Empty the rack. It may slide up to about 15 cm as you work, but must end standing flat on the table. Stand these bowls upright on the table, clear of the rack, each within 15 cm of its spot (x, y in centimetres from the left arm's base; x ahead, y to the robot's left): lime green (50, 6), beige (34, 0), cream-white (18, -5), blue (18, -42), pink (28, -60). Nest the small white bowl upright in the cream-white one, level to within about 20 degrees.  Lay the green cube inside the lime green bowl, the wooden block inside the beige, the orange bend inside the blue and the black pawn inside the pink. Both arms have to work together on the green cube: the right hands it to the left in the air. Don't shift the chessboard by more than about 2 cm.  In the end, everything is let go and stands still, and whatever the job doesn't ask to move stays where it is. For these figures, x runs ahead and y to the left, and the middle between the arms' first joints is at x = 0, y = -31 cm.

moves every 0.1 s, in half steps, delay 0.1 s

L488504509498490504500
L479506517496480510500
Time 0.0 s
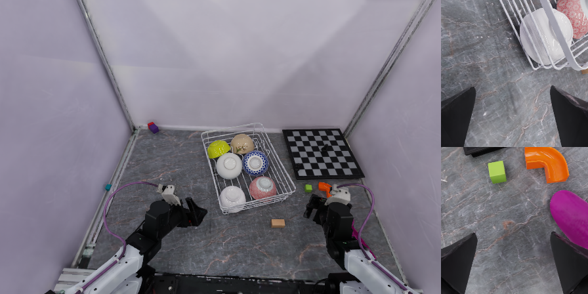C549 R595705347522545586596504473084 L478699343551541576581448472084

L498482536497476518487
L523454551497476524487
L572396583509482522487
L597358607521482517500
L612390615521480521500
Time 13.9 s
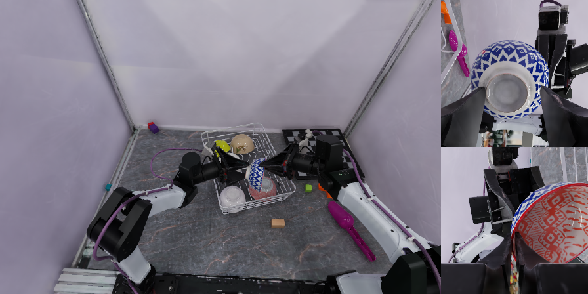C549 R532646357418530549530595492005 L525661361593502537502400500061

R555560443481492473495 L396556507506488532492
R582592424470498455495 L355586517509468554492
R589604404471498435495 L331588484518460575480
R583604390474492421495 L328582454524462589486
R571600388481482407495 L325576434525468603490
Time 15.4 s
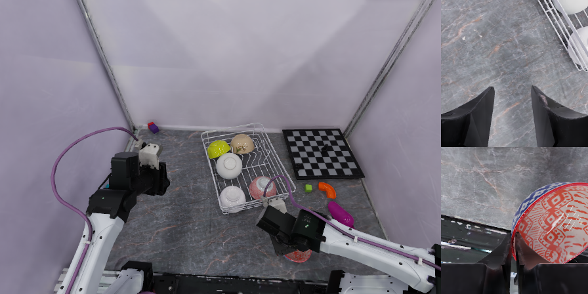C549 R547696303500594535594488532005 L451662352526561575596495471041

R526590503511492473495 L471526475483496513500
R529558513509500482495 L481522477484496507500
R527540515507502484495 L485518479486494503500
R523522513505500486495 L487516481488494501500
R522518509503500486495 L487516481488494501500
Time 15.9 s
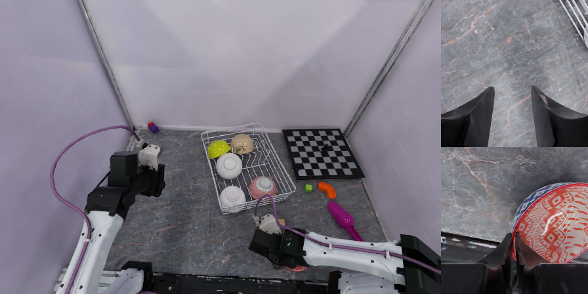C549 R550710301508592538590477537005 L447663351522565573595502470041

R522518507501500486495 L489514485490494500500
R522516505501500486495 L493510488492496498500
R520516505499500486495 L498506492
R520516503499500486495
R520516503499500486495
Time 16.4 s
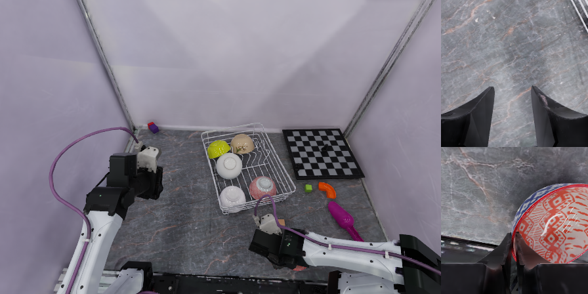C549 R550710301508592539590476537005 L445665349520568570596501472041

R520514503499500488495 L504498502
R520514503499500488495 L504498502
R520514501497500488495 L504498502
R518510499498500490495 L504498502
R516510497496500492495 L504498502
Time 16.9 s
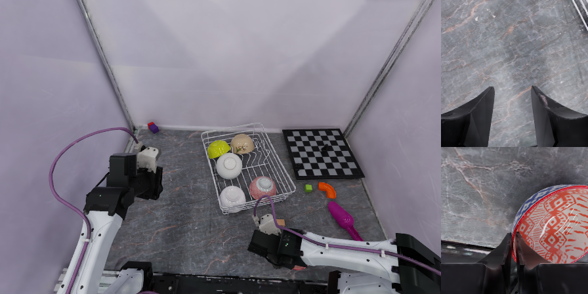C549 R550711302510591541589474537005 L445666348520569570596501472041

R516510497496500492495 L504498502
R516508497496500492495 L502498502
R516508497496500492495
R516508497496500492495
R516508497496500492495
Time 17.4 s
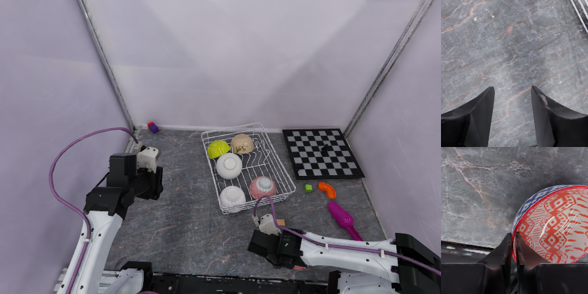C549 R550711302510591541589473537005 L446666348520569570596500472041

R516508497496500492495
R516508497496500492495
R516508497496500492519
R516508497496500492519
R516508497496500492517
R508500500
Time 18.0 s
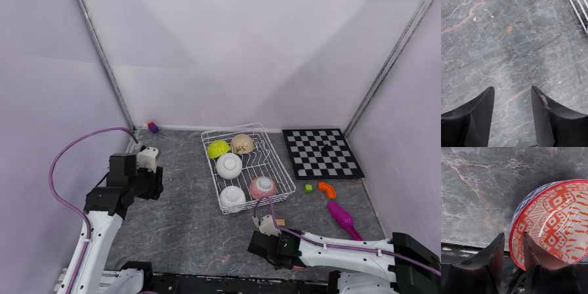C549 R552713302512591540588472537022 L446666348520569570596500472041

R502494500
R502494500
R502494500
R504494498500500498500
R508494494498502496500
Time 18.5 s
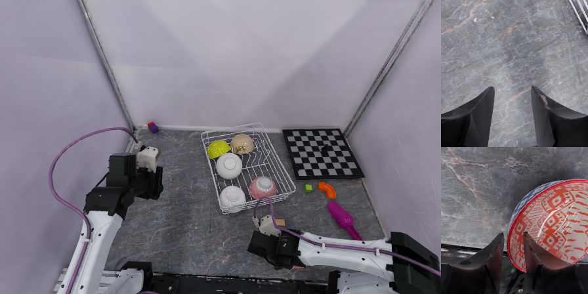C549 R552713302513591539588471537023 L446665349520568570596500472041

R519480483496504492500
R527468475495506488500
R511446477492494494500
R491430484490484502500
R509432524487488511517
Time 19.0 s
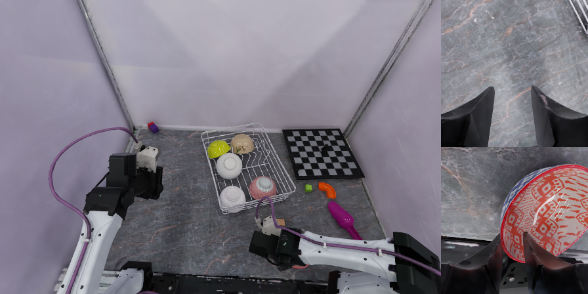C549 R556710300519591536587467538023 L446665349520568570596500472041

R539446558483494513517
R587464594481514513527
R608474611481522513516
R606476617483524517514
R602476623487524521500
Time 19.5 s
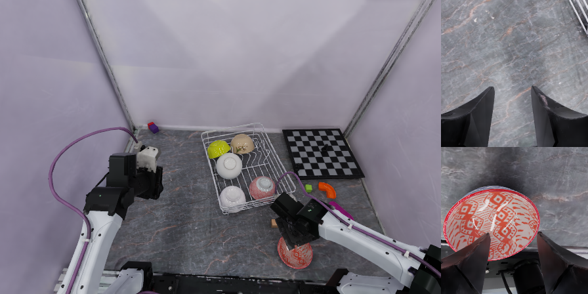C549 R567702311517595525593476529054 L446665349520568570596500472041

R598482629491524522500
R599488633497524524500
R601492633501524524500
R601492635505526524500
R605494641511526521500
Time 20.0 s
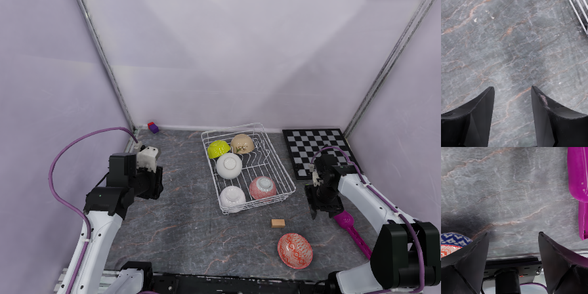C549 R591699334512599511599487503057 L446665349520568570596500472041

R607494643515528521500
R605502641523526515500
R601510641526522509500
R561528595518512505500
R529540559510506506500
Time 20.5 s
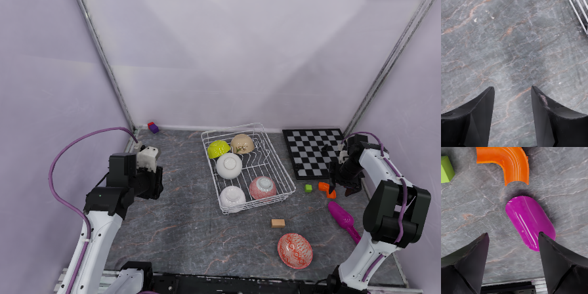C549 R616701359507599514598497479057 L446665349520568570596500472041

R501532526506500506500
R493518518506498506500
R493508516506498504500
R491508514506498504500
R491508512504498504500
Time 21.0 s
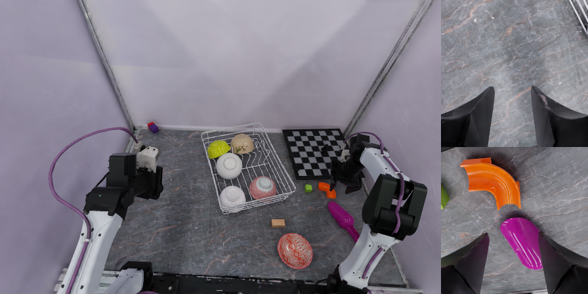C549 R620705364506599516597498476057 L446665349520568570596500472041

R493508512
R493508512
R494508510
R496506508
R498502504
hold
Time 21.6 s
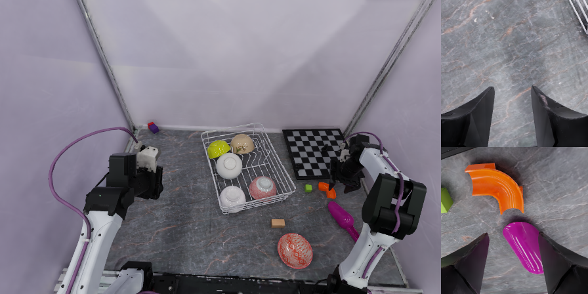C549 R619706366504598518597500476057 L446665349520568570596500472041

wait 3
R502502508504496498500
R505504520508494496500
R505526526510492496500
R505546530508492496500
R501566520502492498500
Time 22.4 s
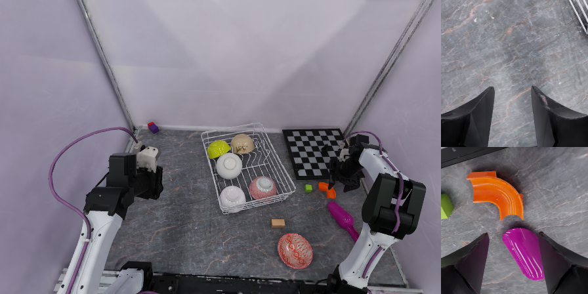C549 R620708368505598521598500478057 L446665349520568570596500472041

R496572510498494500500
R494558504
R494540502500498500500
R494518506
R496506510502498500500
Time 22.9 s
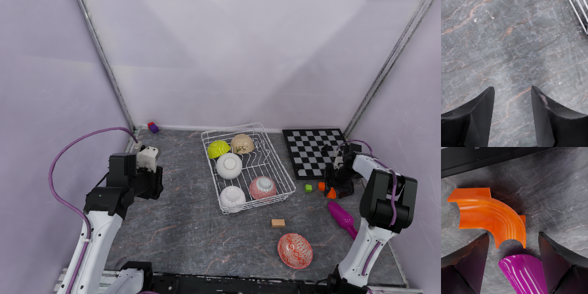C549 R620720367504598517598500480057 L446665349520568570596500472041

R494502506
R494500506
R494498506
R494498506
R494498506
R496498506
R496498506
R496498506
R496498506
R496498504
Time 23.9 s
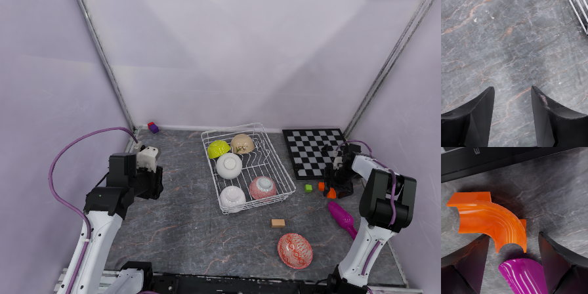C549 R620721367504598518598500480057 L446665349520568570596500472041

hold
hold
hold
hold
R502498502502500500460
R500498502500500500460
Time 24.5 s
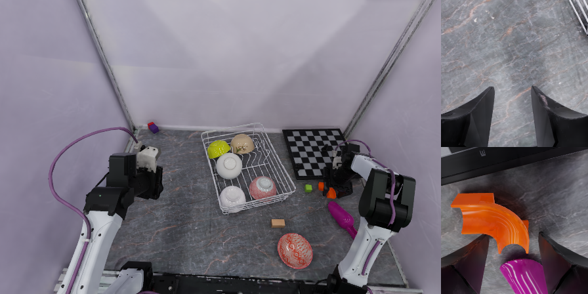C549 R619721368504598518598500481052 L446665349520568570596500472041

R500498500500500500470
R502498500500500500483
R502500500500500500483
R502498500500500500483
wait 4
R500498490496500500490
R497498482492500500490
R492476466486500503490
R488454453482500505490
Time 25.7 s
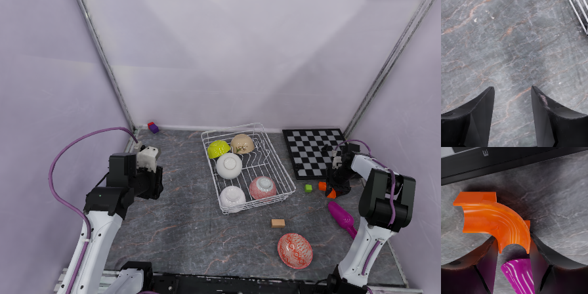C549 R619721367503598517598501481034 L446665349520568570596500472041

R488414459486502503490
R490380466492502500490
R472370453
R451374434498504496490
R416406388488502495490
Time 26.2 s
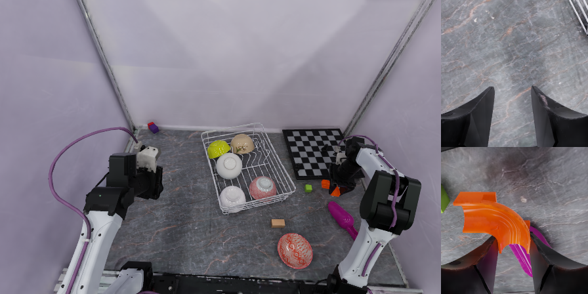C549 R617708364501599513598501481034 L446665349520568570596500472041

R393442351476502495490
R385470327466504494490
R391476323463508490490
R397474327469512483490
R400472329473514477490
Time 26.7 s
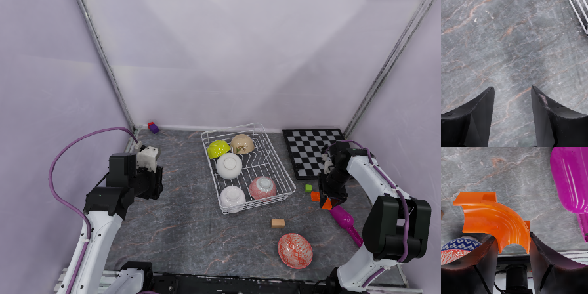C549 R595697341502600502599499487034 L446665349520568570596500472041

R402472331477514473490
R404474334479514471490
R411490358487504475490
R418504380495492478490
R456520410495492480490
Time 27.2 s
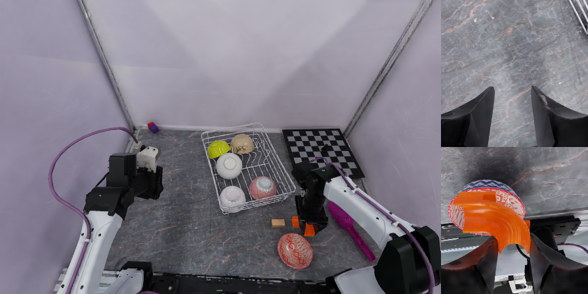C549 R571692314511599494599489495034 L446665349520568570596500472041

R489528432495496480490
R518524459495506482490
R525516475499508484490
R521506487501506488490
R519504489502504490490
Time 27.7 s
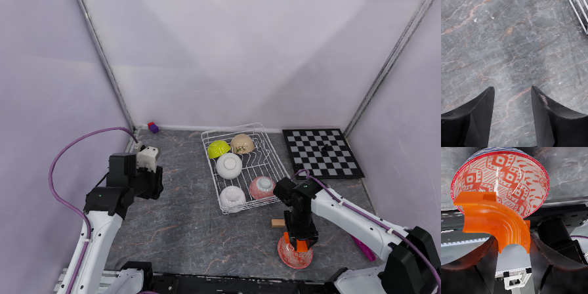C549 R565696305516598491599484501034 L446665349520568570596500472041

R521504489502504490490
R521504489502504490490
R518504491502504492490
R514500493502502494490
R508498496
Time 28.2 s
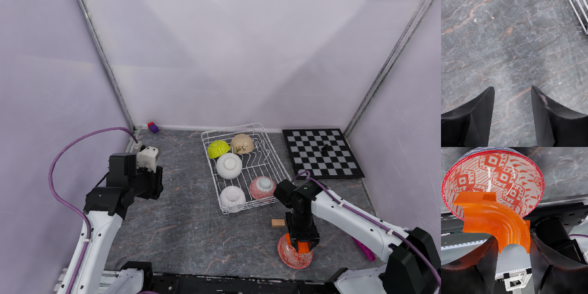C549 R567696304519598491598481499034 L446665349520568570596500472041

R506498496
R504500496
R502500494
R502500496
hold
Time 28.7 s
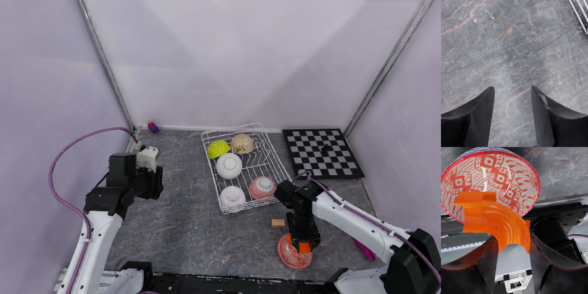C549 R568696304520598492598479498034 L446665349520568570596500472041

hold
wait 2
R492506508504500504490
R485514519508500508490
R485538517510500508490
R485558515510500508490
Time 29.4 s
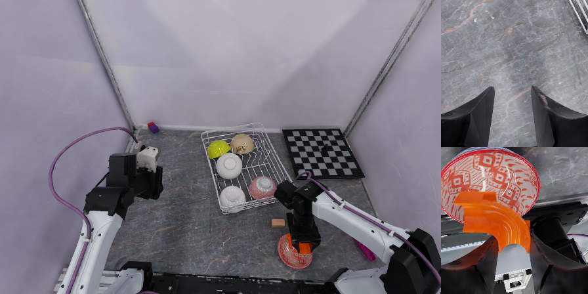C549 R568697304520598492598479499034 L446665349520568570596500472041

R492566502504500504490
R496562498502500502490
R496546502500500502490
R494532504
R496516502498502500514
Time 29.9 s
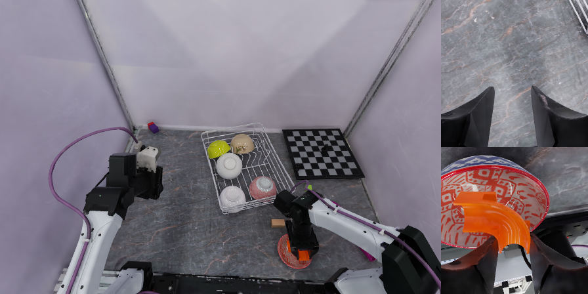C549 R569707301521597491598478500034 L446665349520568570596500472041

R500506496496502498512
R509480486490500494511
R517456473486500491500
R500430502496494500500
R476412541509490514500
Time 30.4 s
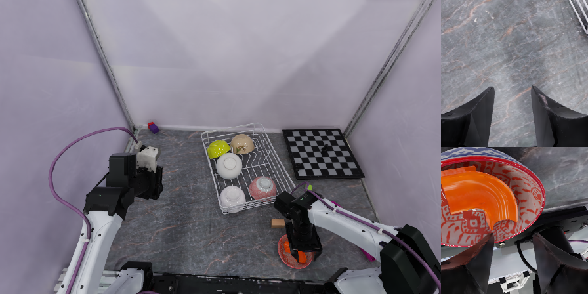C549 R571705299524596487597476501045 L446665349520568570596500472041

R451412599525486529514
R438424633534484534514
R436438657536482536524
R434450673536482536514
R429454686538480538510
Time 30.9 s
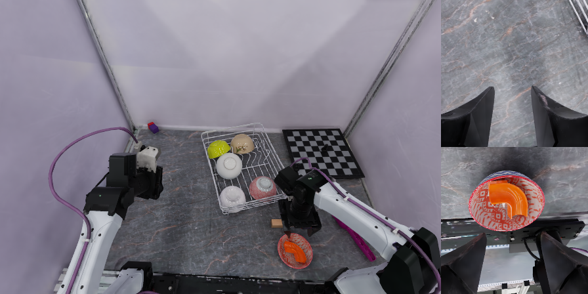C549 R563690317511599504599489504067 L446665349520568570596500472041

R425452696544480540500
R424448700550478538500
R424444704554478535500
R422442712560478535500
R421438722564478535500
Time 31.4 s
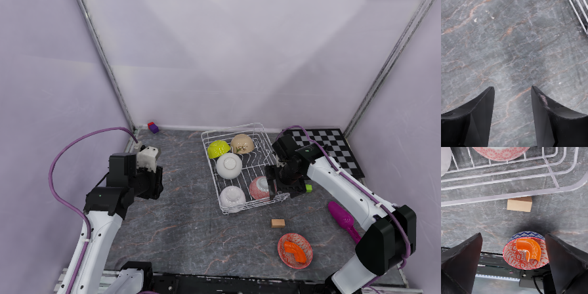C549 R551682348493596526599504512072 L446665349520568570596500472041

R423446724566478533500
R423450726567478529500
R425458722569478525500
R427458720571480523500
R431458718573480520500
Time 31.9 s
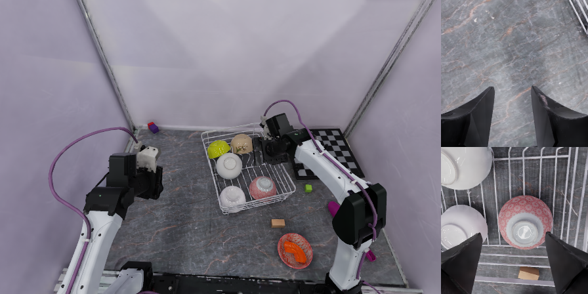C549 R540679382477583551596511524072 L446665349520568570596500472041

R435452717573482518500
R437448717575482516500
R438446715577484516500
R447462683569486515500
R457476652559490513500
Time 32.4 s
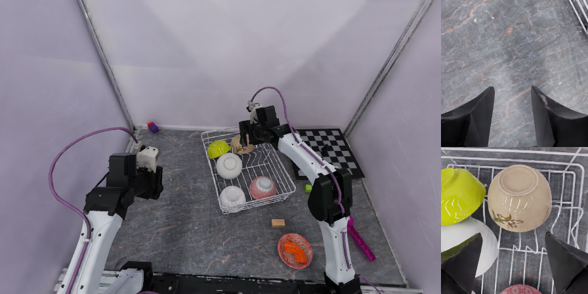C549 R529681413469565569594509534072 L446665349520568570596500472041

R477490599541492510500
R489490563528494509500
R498474540524494507500
R500464534522494507500
R500464532520496507500
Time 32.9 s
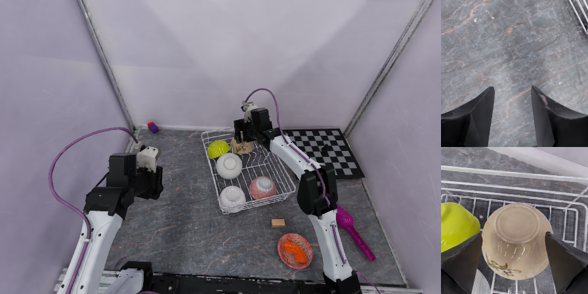C549 R524688427466555576593505538072 L446665349520568570596500472041

R500462532520496507500
R502462532520496507500
R501462530520496507500
R501464528518496507500
R499472522514496505500
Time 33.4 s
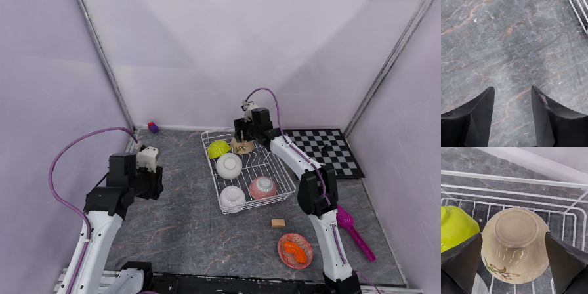C549 R524686428465552578592505539072 L446665349520568570596500472041

R497478514510498504500
R494486508506498504500
R494492504
R496496500
hold
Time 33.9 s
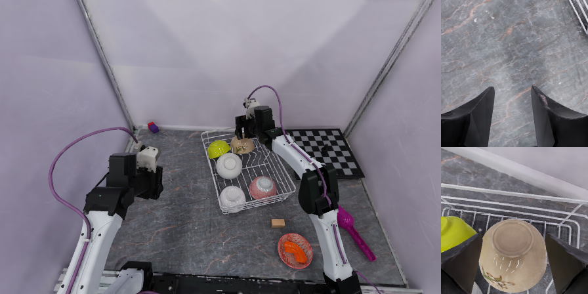C549 R524683431462547580591505540072 L446665349520568570596500472041

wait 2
R498496504502502500500
R496492510506502502500
R491506520510502504500
R487518529514502503500
R487544525510502502500
R491570516
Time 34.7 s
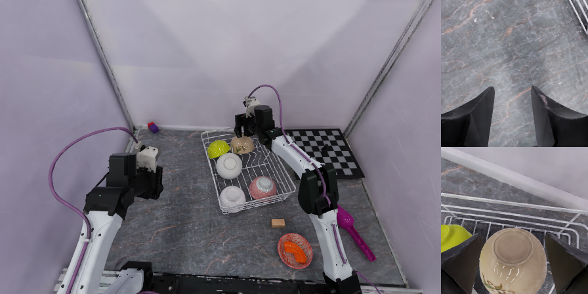C549 R523682434461541583591505540072 L446665349520568570596500472041

R496578500496502498500
R500570492492502496500
R500548490494502496500
R498530492
R498524494
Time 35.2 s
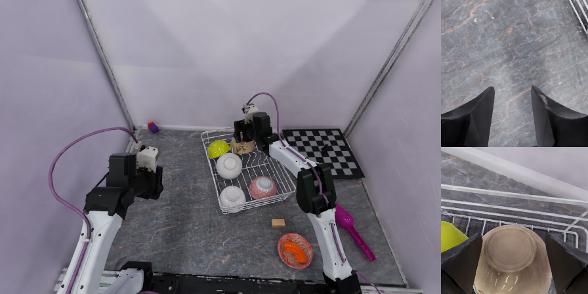C549 R523691434462543582591505540072 L446665349520568570596500472041

R498520496
R498514496
R498512496
R498512496
R498510496
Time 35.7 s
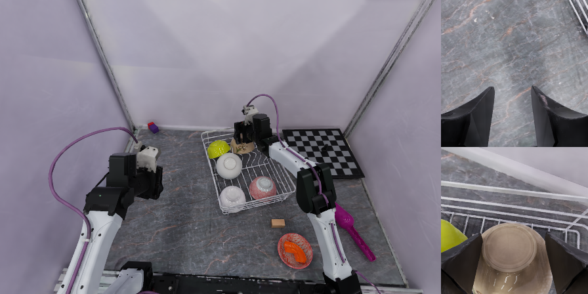C549 R523693433462543582591505540072 L446665349520568570596500472041

R498506498
R498506498
R498504498
R498504498
R498504498
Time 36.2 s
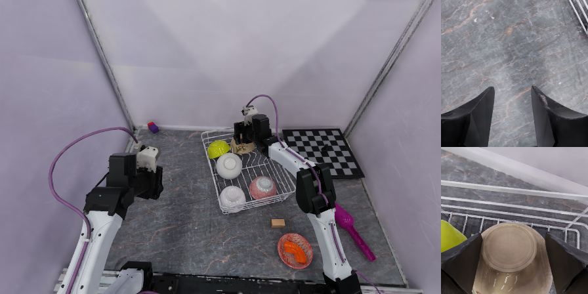C549 R523693433463543582592504539072 L446665349520568570596500472041

R498504498
R500504498
R500504498
R500504498
R500504498
R500504498
R500504498
R500504498
R500504498
R500504498
R500504498
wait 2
R498502500
R498500500
R496502496
R494506494
R494506492
R496504494
R500500496500500500469
R500500496498500500469
R500502496498500500471
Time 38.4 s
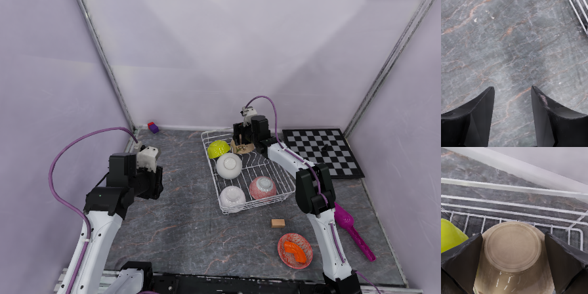C549 R522694433463542582592504540069 L446665349520568570596500472041

R502504494496500498475
R502506492496500498477
R502506492496500498477
R502506492496500498477
R502506492
R502506492
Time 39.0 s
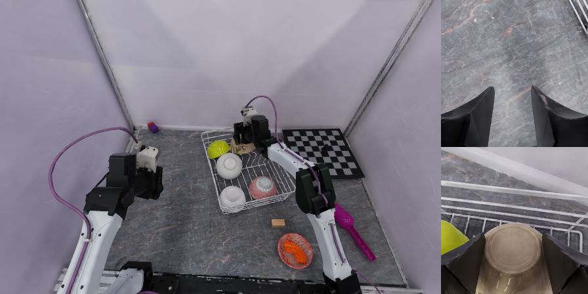C549 R522693433462542583592504540065 L446665349520568570596500472041

R502506494
R500506494
R500504494
R500500496498500500490
R498488504504498502490
R496478508508498504490
R496474510510498506490
R499466516514500505490
R499466516514500505490
R499464516514500505490
R499464516514500505490
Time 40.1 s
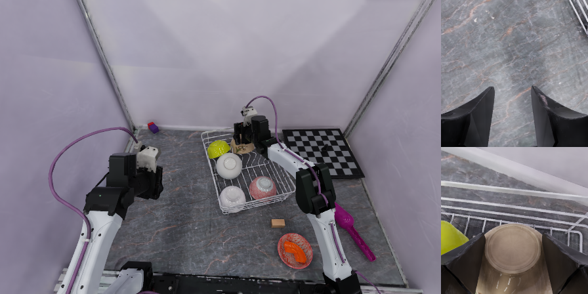C549 R522693433462541583592504540065 L446665349520568570596500472041

R499466516514500505490
R499466516514500505490
R499464516514500505490
R499466516512500505478
R499470514512500505482
R499470514512500505482
R501470514510500506482
R499472514510500506490
R499472514510500506490
R499472514510500504490
R499472514510500504490
R499472514510500504490
R499472512510500504490
R499474512510500504490
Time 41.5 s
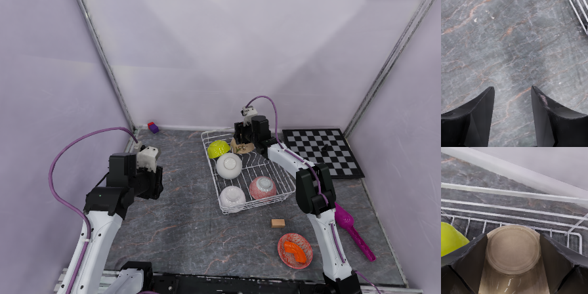C549 R522692434462539584592504540060 L446665349520568570596500472041

R500480508506500504490
R500488506
R500492502
R498494500
hold
